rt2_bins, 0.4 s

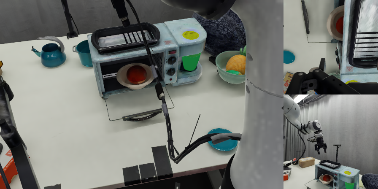R 632 150 345, 7 -24 -97, 100 8 5, 88. Camera -109 197 722, 72 -9 -69, -15 -99 -4

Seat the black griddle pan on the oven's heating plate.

0 128 128 128 128 128 128 1
